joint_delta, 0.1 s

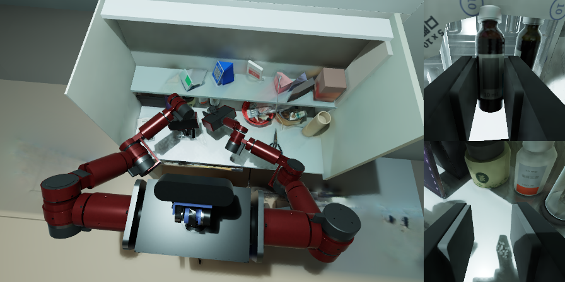R joints 149 -100 11 55 31 -35 -142, 546 20 100, 55 59 -59, 67 -73 -10, 26. L joints -130 -116 127 -50 -17 95 -54, 450 119 39, -11 -14 -98, 14 -98 12, 17. Camera -30 -34 1184, 36 2 -93, 9 -100 2

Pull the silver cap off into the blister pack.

R507499508518522479502499 L557518526378528538492496
